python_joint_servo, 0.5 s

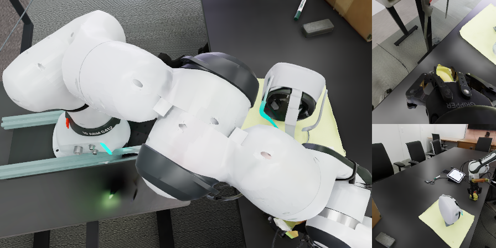R joints -50 60 20 -86 -9 110 21, 460 -262 48, -38 43 -82, 75 66 0, 44. Camera 178 -414 955, 6 45 -89, 99 -13 1
arm.servo_j([-0.879, 1.042, 0.352, -1.506, -0.160, 1.917, 0.363])
arm.gripper.move(0.044)

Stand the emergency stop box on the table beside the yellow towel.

arm.servo_j([-0.880, 1.053, 0.352, -1.505, -0.163, 1.923, 0.364])
arm.gripper.move(0.010)
